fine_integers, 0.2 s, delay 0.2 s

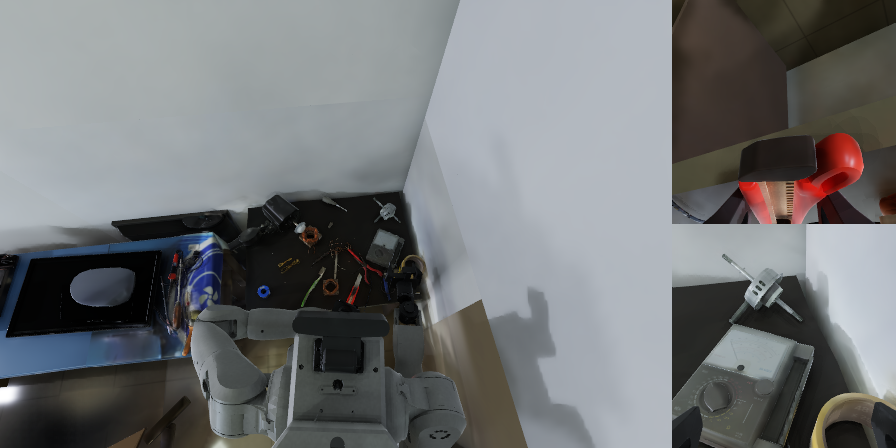R 450 -259 152, 95 -3 -32, -3 -100 0, 89. L 307 -51 14, 45 -16 -88, 37 93 2, 34. Camera 78 16 1362, 41 -1 -91, 2 -100 2
44996,-25913,15160,25422,-341,18164,8900,30748,-5129,1374,5090,25933,-1014,3361

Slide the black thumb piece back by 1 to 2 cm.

41125,-20326,11922,27757,1586,17386,2655,30249,-3388,3565,7899,25537,-1981,0
